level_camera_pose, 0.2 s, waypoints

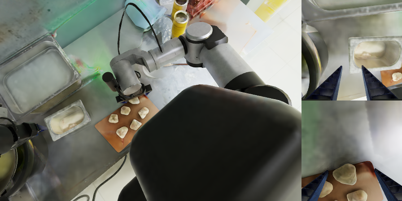R -76 771 178, 0 100 0, 93 0 36, 103. L -439 634 10, 3 97 22, 85 -14 51, 45. Camera 784, 0 98 21, 100 0 0
R481693295500600500593500536103 L390658252503597522585486551045

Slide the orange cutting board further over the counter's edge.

R481693293500600500593500536103 L390659252503597522585486551044
